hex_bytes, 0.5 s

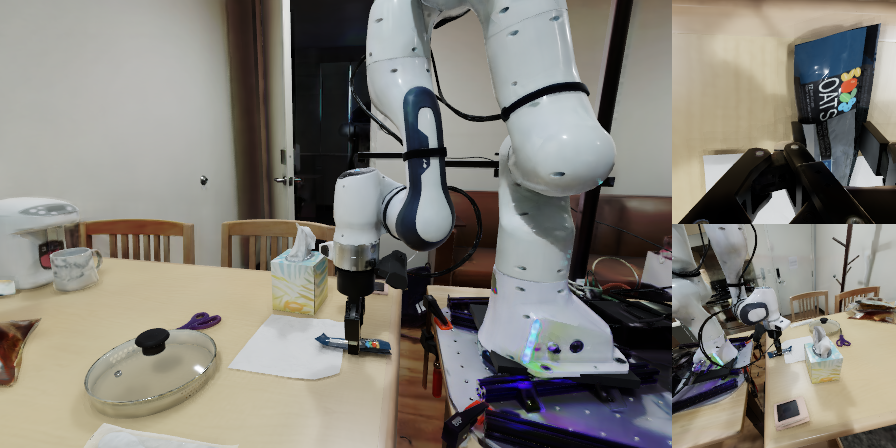R 40 391 618, 0 100 0, -16 0 -99, 44. Camera 408, 0 23 97, 100 -1 0

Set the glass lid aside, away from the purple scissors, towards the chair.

7D58116967FB80E800191
